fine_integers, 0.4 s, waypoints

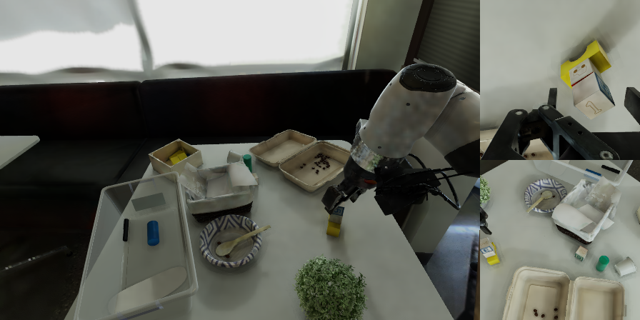R 408 0 84, 26 -10 -96, 38 92 1, 68. Camera 291 481 544, 54 -61 -57, -78 -63 -7
40760,16,8432,5607,28085,-719,6829

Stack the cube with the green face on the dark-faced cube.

41280,83,10836,5680,28107,-719,6768
